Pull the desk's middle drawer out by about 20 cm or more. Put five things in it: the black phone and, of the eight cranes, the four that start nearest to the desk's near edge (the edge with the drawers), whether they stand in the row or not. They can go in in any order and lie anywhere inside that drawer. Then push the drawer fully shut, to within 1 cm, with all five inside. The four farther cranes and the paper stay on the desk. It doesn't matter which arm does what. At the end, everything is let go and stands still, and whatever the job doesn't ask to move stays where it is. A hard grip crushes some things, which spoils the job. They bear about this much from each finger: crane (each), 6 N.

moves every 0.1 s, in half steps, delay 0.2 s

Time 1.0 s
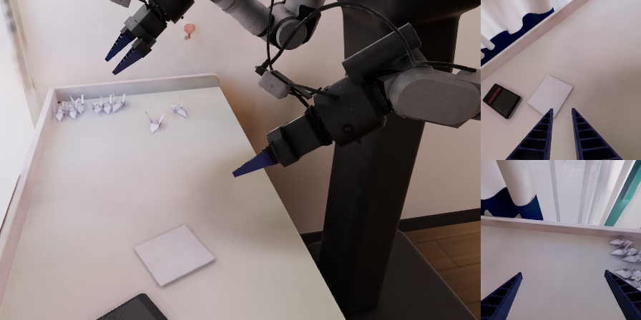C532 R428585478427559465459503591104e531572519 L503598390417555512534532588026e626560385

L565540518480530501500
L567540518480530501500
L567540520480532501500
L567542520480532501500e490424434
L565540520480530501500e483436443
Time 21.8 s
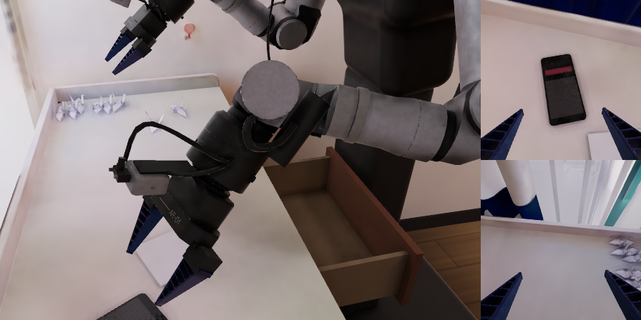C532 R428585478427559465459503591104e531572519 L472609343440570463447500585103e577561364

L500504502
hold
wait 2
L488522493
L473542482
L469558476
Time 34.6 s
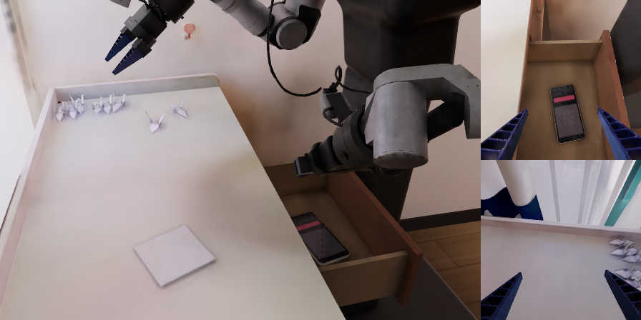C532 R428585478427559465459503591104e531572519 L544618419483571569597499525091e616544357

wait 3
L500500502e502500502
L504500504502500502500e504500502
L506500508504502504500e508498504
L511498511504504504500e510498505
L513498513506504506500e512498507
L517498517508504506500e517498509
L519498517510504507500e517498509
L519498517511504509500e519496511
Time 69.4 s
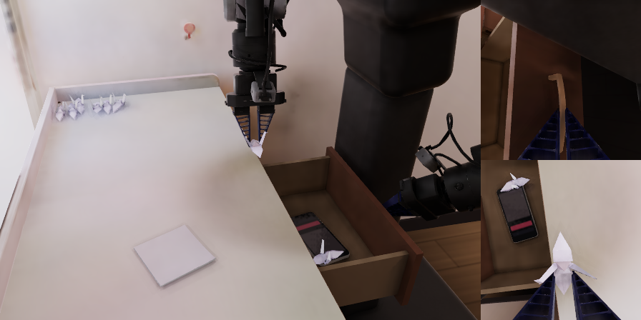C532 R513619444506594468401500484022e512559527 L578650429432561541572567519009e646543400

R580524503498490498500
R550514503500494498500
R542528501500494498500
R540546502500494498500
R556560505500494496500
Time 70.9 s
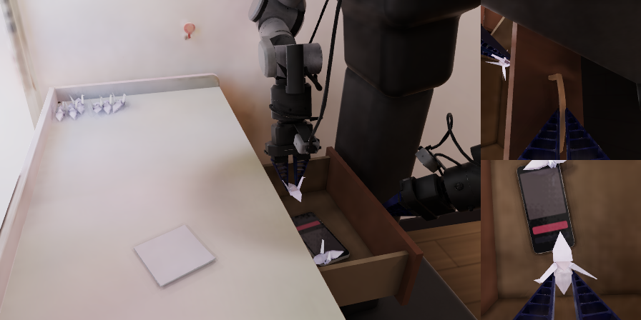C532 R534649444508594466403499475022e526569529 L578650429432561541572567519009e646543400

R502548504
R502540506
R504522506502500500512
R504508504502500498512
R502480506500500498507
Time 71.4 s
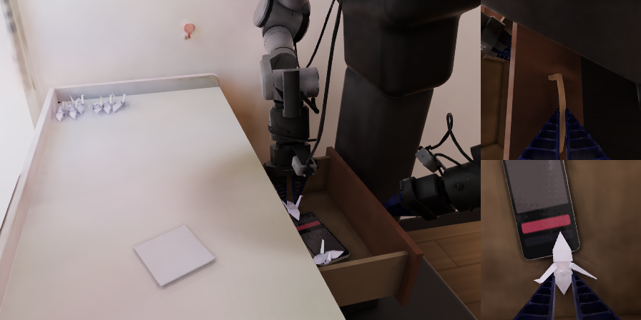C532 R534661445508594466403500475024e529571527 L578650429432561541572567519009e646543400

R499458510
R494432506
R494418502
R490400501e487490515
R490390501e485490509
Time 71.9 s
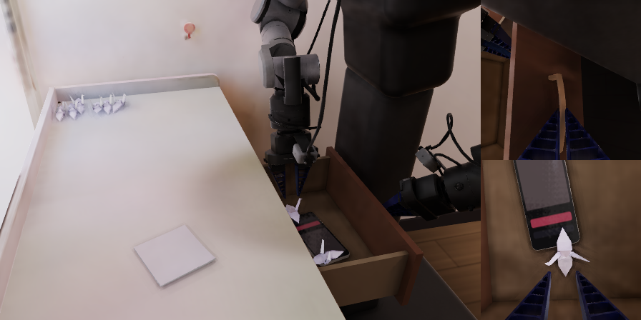C532 R534652447509594467403501475033e527569530 L578650429432561541572567519009e646543400

R492386498
R490388499
R488388499
R488390501
R490414499
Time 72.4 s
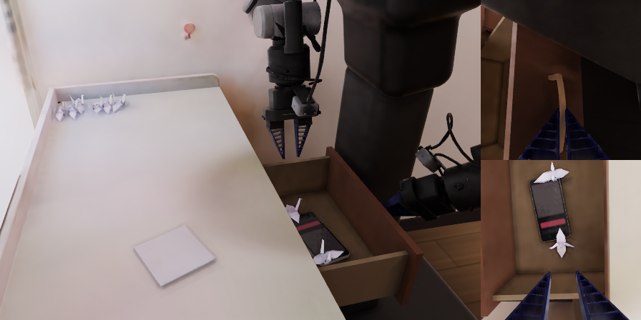C532 R532625448510594467403501475033e521565531 L578650429432561541572567519009e646543400

R492438496
R496468498e465474492
R498488498e474478498
hold
R504502502
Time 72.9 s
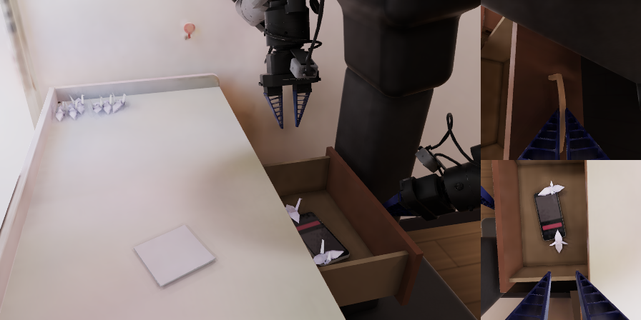C532 R530609448509594466403501476033e514561527 L578650429432561541572567519009e646543400

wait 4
R492498494498504500500e500502498
R471492480492514502500e506506500
R437484460486530503500e512510499
R405476448478544503500e520516501
R371470450472556504500e526520504
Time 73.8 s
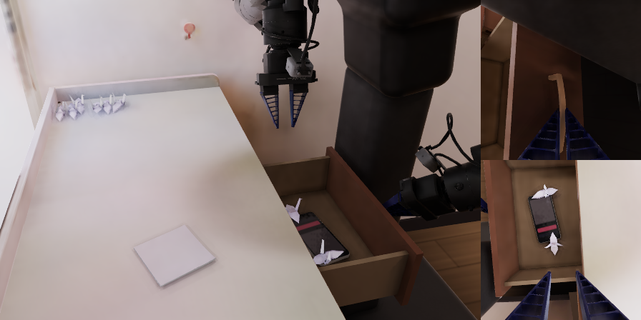C532 R526608445506592462402499482033e514560528 L578650429432561541572567519009e646543400

R342468469470566504500e533524508
R313468497472574504500e537524508
R298476536472582504500e541524508
R290486581474588506500e545526511
R301502630480588503500e547524513
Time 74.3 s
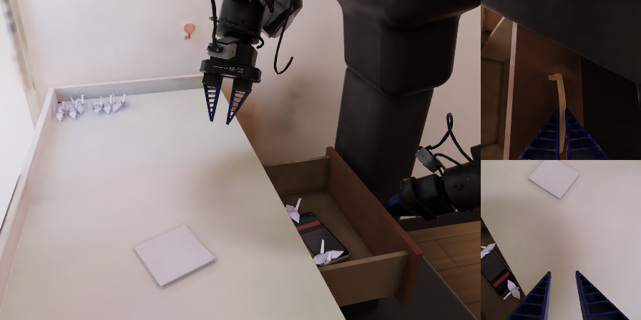C532 R488599438475580446407496538033e521565529 L578650429432561541572567519009e646543400

R320516671484586503500e549522511
R348532703490586503500e549520513
R387544721494580502500e549518513
R423548721498572500500e547514511
R456550709502562498500e541512510
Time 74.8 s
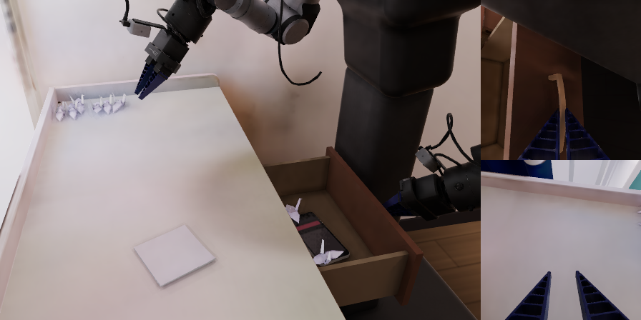C532 R442601476436570470460502591033e532571532 L578650429432561541572567519009e646543400

R480544677504550500500e535510508
R498536636504538500500e528506506
R505524582502522498500e516504503
R504512534500508498500e506502500
R503504510
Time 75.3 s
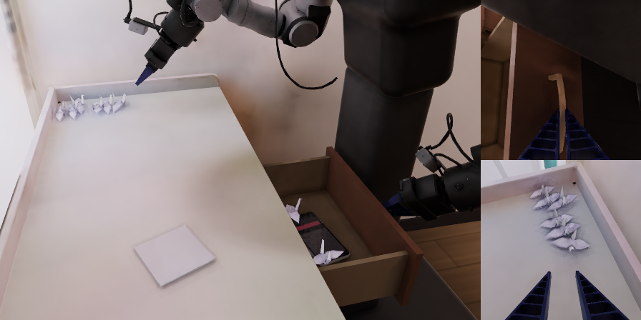C532 R433611519429570502503500600033e541573534 L578650429432561541572567519009e646543400

R502504504
R502504502
R502504502
R502504502
R500502504
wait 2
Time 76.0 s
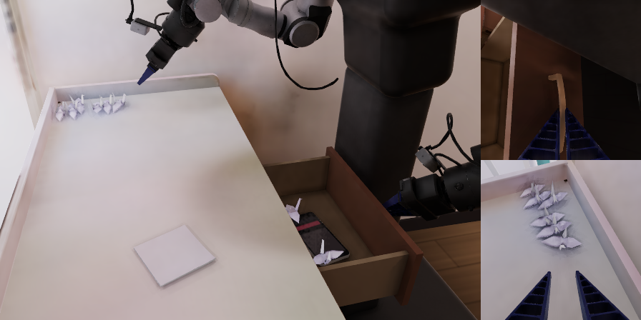C532 R433612522429570504505501600033e542574534 L578650429432561541572567519009e646543400

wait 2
R484512499
R468524500500502500500
R460532500
R462532500500504500500e466488504
R468528502e468486508
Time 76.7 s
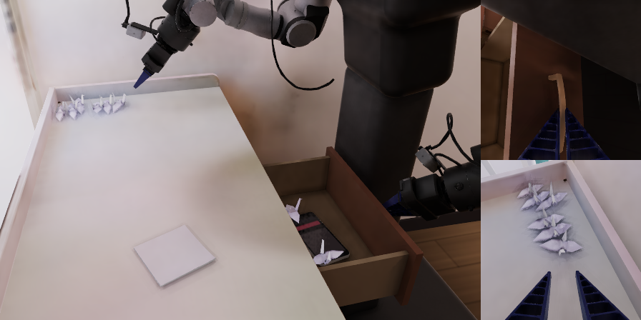C532 R429615522429570504506501600033e539573533 L578650429432561541572567519009e646543400

R480516499
R484514499
R484516499
R486516499
R492510498
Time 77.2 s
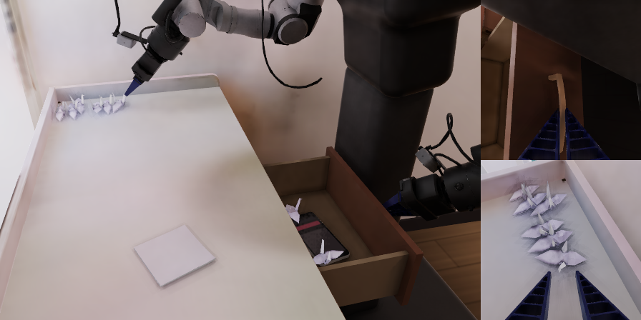C532 R423621523429570505508501600033e534571533 L578650429432561541572567519009e646543400

R492508496
R490508497
R490510499e488492509
R492510498e489492511
R494508498
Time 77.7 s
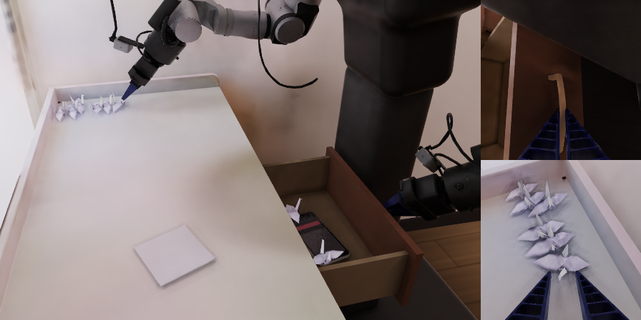C532 R420624523429570505508501600033e532570533 L578650429432561541572567519009e646543400

R496504496
hold
hold
hold
hold
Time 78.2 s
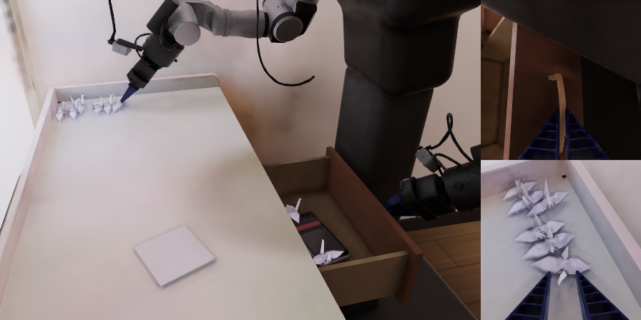C532 R419625523429570505508501600033e530570534 L578650429432561541572567519009e646543400

hold
hold
hold
R500500500500500500474
R500500500500500500474
R500500500500500500486
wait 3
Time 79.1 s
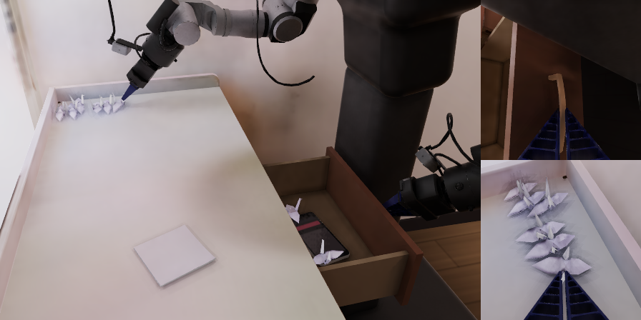C532 R419625523429570505508501600006e531570534 L578650429432561541572567519009e646543400

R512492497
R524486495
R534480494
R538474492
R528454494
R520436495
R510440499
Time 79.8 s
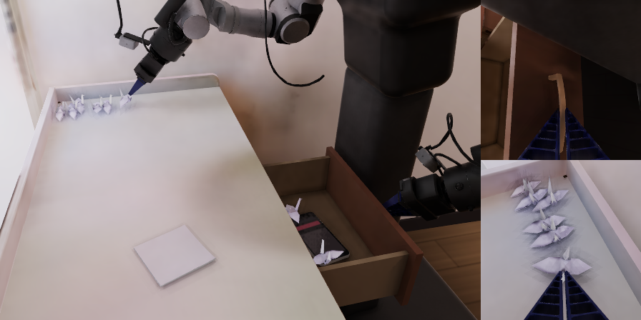C532 R426620522429571505508501600005e535571535 L578650429432561541572567519009e646543400

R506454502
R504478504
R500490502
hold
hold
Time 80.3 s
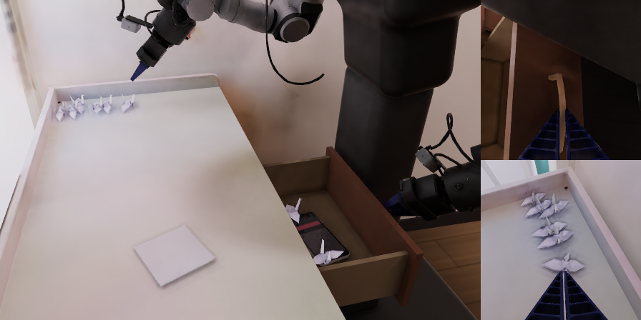C532 R428610521429570505508501600004e535571537 L578650429432561541572567519009e646543400

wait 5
R502518502500504500525
R504536502500508500525
R506554500500508498515
R504552500500506498500
R504544500500506498500
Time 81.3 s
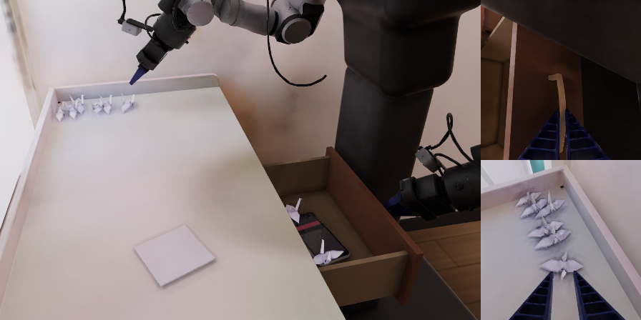C532 R428613522429570508512501599028e536571536 L578650429432561541572567519009e646543400

R504528500
R500522498e495496510
R496520500e493494512
R496522500
R496514498
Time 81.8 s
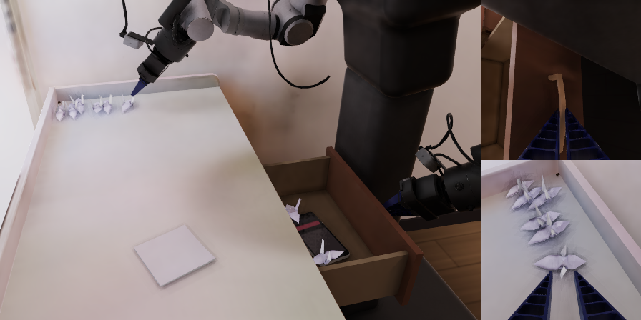C532 R428621522429570510515501599029e537572534 L578650429432561541572567519009e646543400

R494512498
R492512498
R492514498
R494514498
R496510498
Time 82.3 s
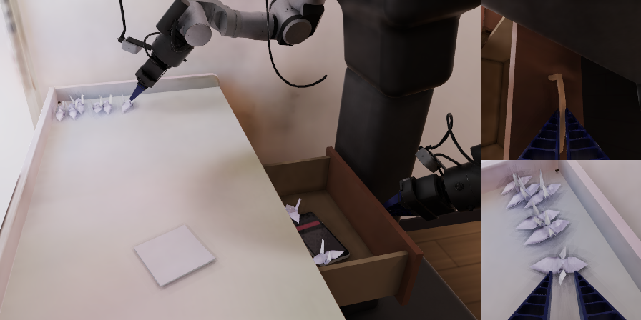C532 R426624522430570510515501599029e535572534 L578650429432561541572567519009e646543400

R500506498e494496508
R500502496e494496508
hold
hold
hold
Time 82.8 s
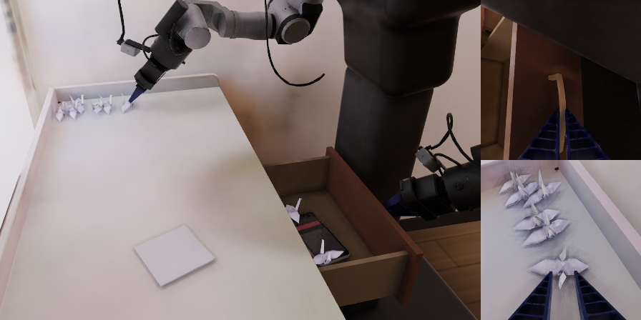C532 R425625522430570510515501599029e534571535 L578650429432561541572567519009e646543400

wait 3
R500500500500502500478
R500500500500502500478
R500500500502500500489
hold
hold
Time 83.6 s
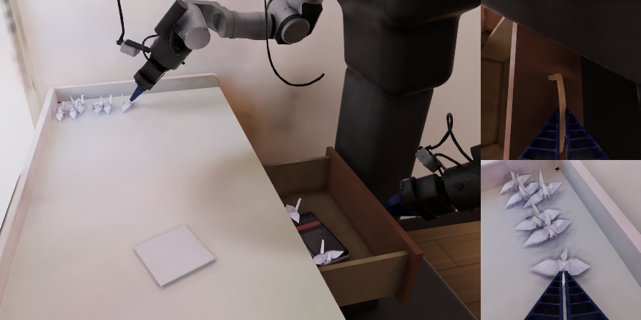C532 R425625522430570510515501599006e534571535 L578650429432561541572567519009e646543400

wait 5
R502490500
R502480500
R498482498
R498492502
R498496502
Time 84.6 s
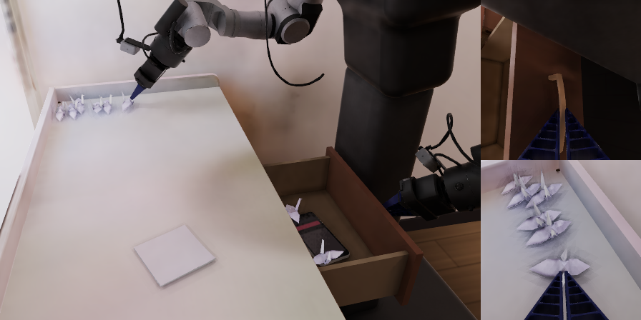C532 R426624522430571511515500599006e534571535 L578650429432561541572567519009e646543400

R498498502
hold
R498498504
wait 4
R519496481498492500500
R536492462500482500500
R549494449500476500500
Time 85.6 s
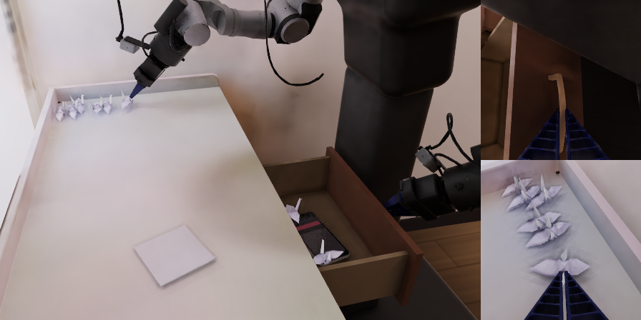C532 R426623521430570510514500599006e535571536 L578650429432561541572567519009e646543400

R551492445500476500500
R553492445500476500500
R536494462500482500500
R538496464500482498500
R545492453500478500500
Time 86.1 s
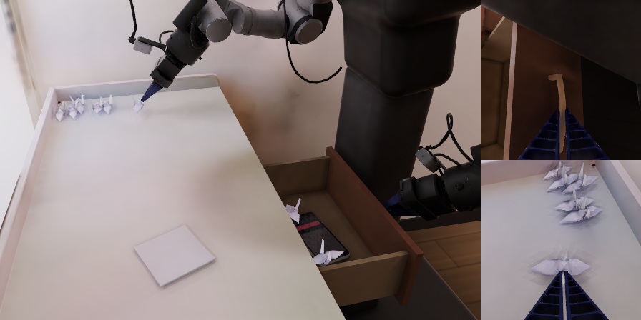C532 R437620510429570496495501600006e543572540 L578650429432561541572567519009e646543400

R553492443500476500500
R538496460500484500500
R538496460500482500500
R547494453500478498500
R555492445500474498500
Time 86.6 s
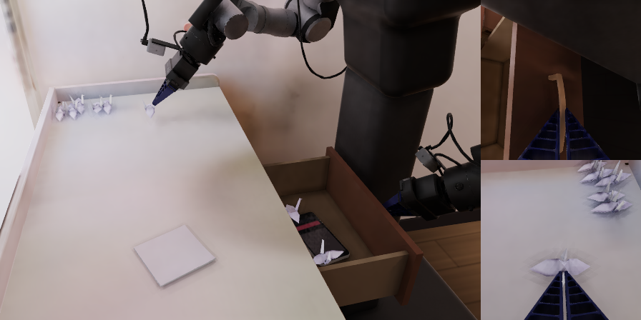C532 R447618499430570484479501598006e548572543 L578650429432561541572567519009e646543400

R538494462500482500500
R538494460500484500500
R545492451500478500500
R555492443500474500500
R538496462500484500500
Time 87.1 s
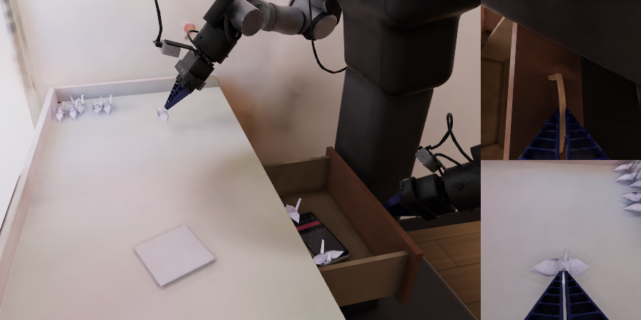C532 R457616488434570472461501592006e552571546 L578650429432561541572567519009e646543400

R540496460500482498500
R547494453500478498500
R555492445500476500500
R540494462500482500500
R540496462500482500500
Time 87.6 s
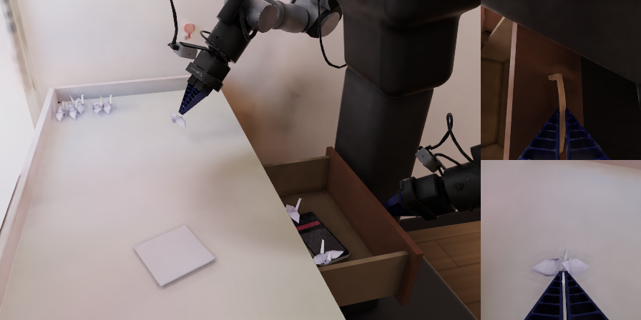C532 R468614476441570460445501583006e553570548 L578650429432561541572567519009e646543400

R547496455500478500500
R559494444500474498500
R538496466500484498500
R538496464500482500500
R550498457500476500500
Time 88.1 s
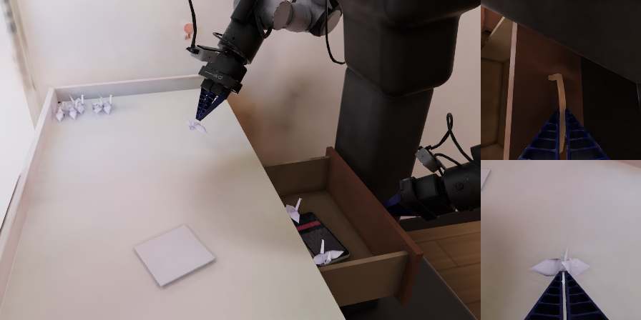C532 R479613466449570450431501572006e553570549 L578650429432561541572567519009e646543400

R559496446500472500500
R534496468500484500500
R536498468500484500500
R550500459500478500500
R561502452500472498500
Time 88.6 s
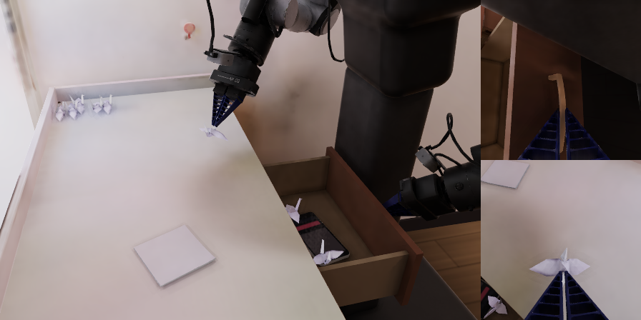C532 R489612456458570443419500559006e552570548 L578650429432561541572567519009e646543400

R559502454500472500500
R559502454500472500500e493504488
R561504454500474500500
R560506456500474500500
R564508458500472498500
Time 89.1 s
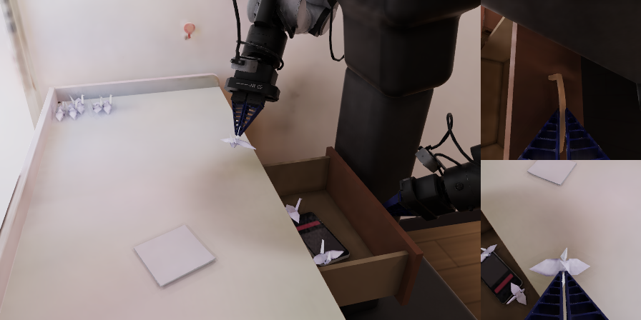C532 R503613445473570434408500539006e549571547 L578650429432561541572567519009e646543400

R560508460500474498500
R560508460500474500500
R562508458500472500500
R560508460500474500500
R560510460500474500500
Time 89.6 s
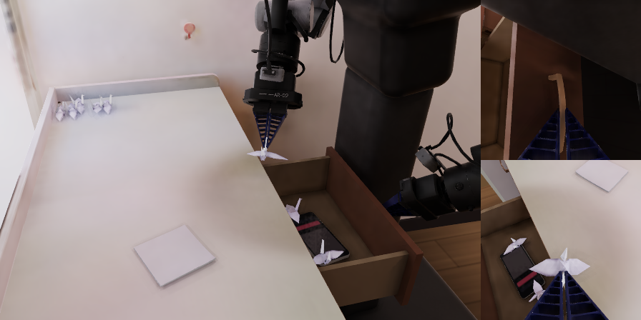C532 R518614435489570430401500516006e546572543 L578650429432561541572567519009e646543400

R564512460500472498500
R560510460500472498500
R556522465500476500500
R556534467500478500500
R560540470502476500500
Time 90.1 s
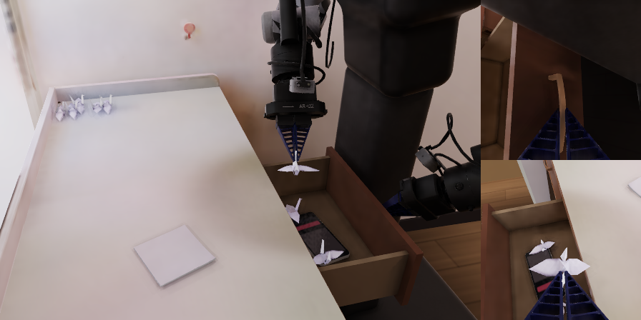C532 R533617425506570429400500492006e542573536 L578650429432561541572567519009e646543400

R539526480502484500500
R527538490500492500500
R526558492500492500500
R534574496502492498500
R522550497
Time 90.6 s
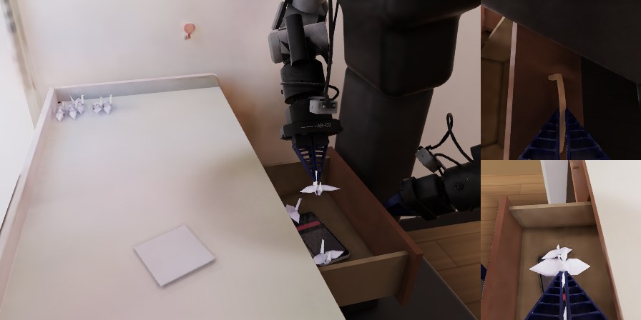C532 R543626419515570430402500478006e542574531 L578650429432561541572567519009e646543400

R518552503
R516562501
R518578507
R514554505
R512548505
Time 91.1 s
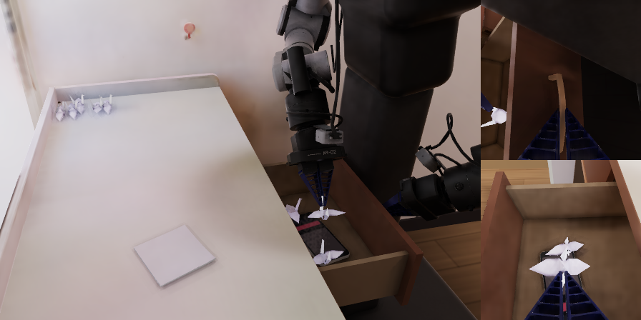C532 R547641419517570430403500476006e544575530 L578650429432561541572567519009e646543400

R514552501
R510554505
R508546504e487500485
R504524500502498500521e485498491
R504506500502498500521
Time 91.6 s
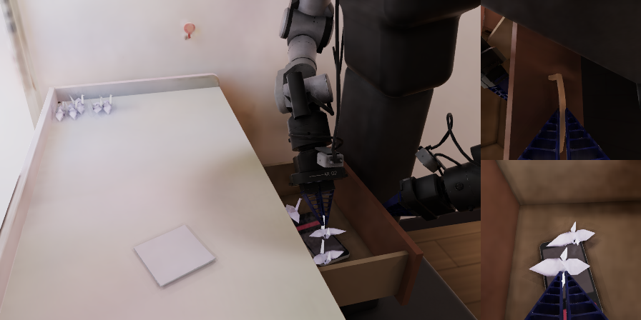C532 R549654420518570431403500476006e546576528 L578650429432561541572567519009e646543400

R502478502500498500513
R498458508
R489438511
R485426509
R474410508
